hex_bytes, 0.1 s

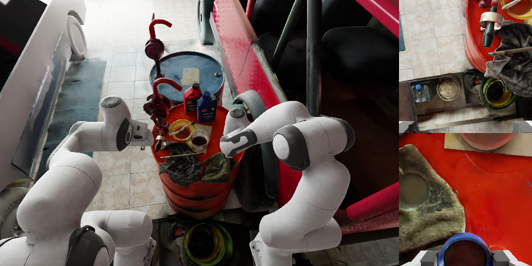R 182 1014 621, 2 100 3, 15 -3 99, 40. L -275 805 476, 0 100 -1, 100 0 0, 78. Camera 1101, 1 82 57, 100 -2 0

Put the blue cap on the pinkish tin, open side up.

78386483E8018027F6FFF800800800800800800000
